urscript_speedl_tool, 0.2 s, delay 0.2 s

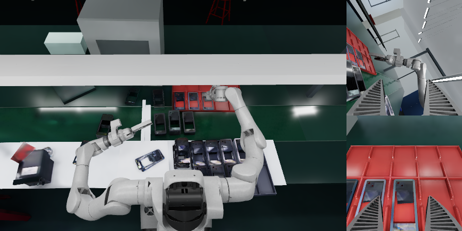R 273 1168 911, 0 81 59, 100 0 1, 94. L -124 1032 604, 90 -16 39, 3 -90 -43, 90. Camera 1279, 1 85 53, 100 -1 0

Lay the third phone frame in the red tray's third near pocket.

halt
